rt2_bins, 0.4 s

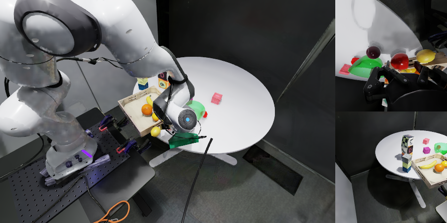R 425 -189 66, 28 47 -84, -86 51 -1, 86. Camera 55 -542 758, 46 48 -75, 73 -69 0

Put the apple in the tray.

0 135 140 116 128 128 129 7
